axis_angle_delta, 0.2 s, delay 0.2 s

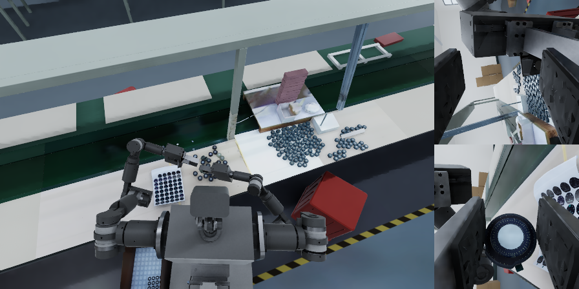R 372 61 181, 27 94 -22, 7 -24 -97, 28. L 371 93 261, -21 -95 -21, 12 19 -97, 42. Camera -134 -15 1278, 52 0 -86, 2 -100 1

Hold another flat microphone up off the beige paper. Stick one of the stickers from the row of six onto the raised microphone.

right position: -4.0 1.8 -10.1; rotation: -0.66 -0.68 0.34 53.8; gripper: 2.2
left gripper: 4.2
